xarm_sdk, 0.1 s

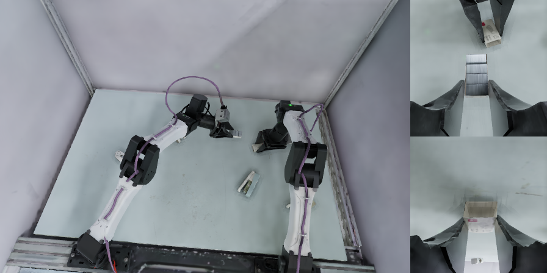R 478 -244 13, -3 18 -98, -98 -22 -1, 31. L 506 -115 73, -4 -97 -25, -99 6 -10, 28. Camera -84 -28 938, 54 2 -84, 7 -100 2
right.set_servo_cartesian([477.5, -244.1, 12.7, -179.2, 10.7, -77.4])
right.set_gripper_position(306)
left.set_servo_cartesian([506.1, -114.6, 73.1, -157.9, -74.1, -115.0])
left.set_gripper_position(268)

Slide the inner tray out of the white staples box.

right.set_servo_cartesian([476.5, -240.5, 6.9, -179.5, 11.8, -78.4])
right.set_gripper_position(279)
left.set_servo_cartesian([499.8, -106.6, 21.6, -175.4, -74.5, -100.2])
left.set_gripper_position(245)
